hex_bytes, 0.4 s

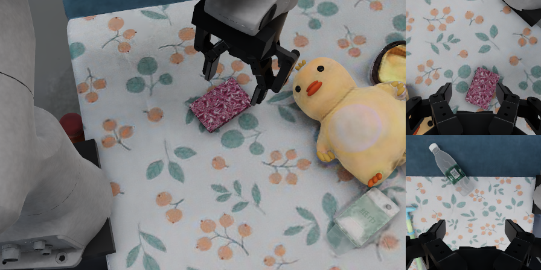R 229 452 -204, 1 100 1, -98 1 -22, 85. L 36 663 358, -17 95 -27, -85 0 53, 65. Camera 769, -1 92 39, 100 1 0

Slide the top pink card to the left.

80080080080080080000378789792774E8759F83C4
